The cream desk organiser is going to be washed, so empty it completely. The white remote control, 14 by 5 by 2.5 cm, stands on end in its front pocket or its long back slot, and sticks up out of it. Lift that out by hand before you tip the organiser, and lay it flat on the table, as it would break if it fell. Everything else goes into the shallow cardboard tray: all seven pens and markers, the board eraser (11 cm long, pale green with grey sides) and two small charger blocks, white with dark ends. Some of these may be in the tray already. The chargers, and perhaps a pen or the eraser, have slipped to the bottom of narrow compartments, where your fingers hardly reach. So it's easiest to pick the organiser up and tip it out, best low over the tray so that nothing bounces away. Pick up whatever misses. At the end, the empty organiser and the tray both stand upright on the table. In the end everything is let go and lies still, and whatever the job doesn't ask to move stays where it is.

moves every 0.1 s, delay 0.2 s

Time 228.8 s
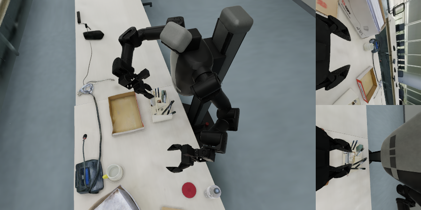C558 R494743425561578512519500402045e462686502 L509750316418557509511500599093e606731378

R499498501
hold
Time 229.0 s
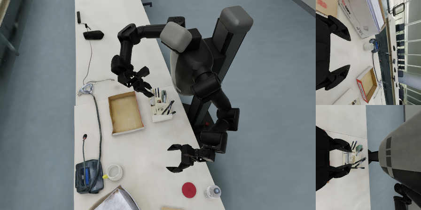C558 R493739425561579512519500402045e461682502 L509750316418557509511500599093e606731378

hold
hold
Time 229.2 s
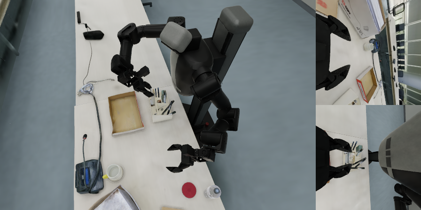C558 R493739426560579512520500402045e461681502 L509750316418557509511500599093e606731378

R494498503500501503500
R488497507499502506500
R474495515498504513500
R464494521498506518500e501466532
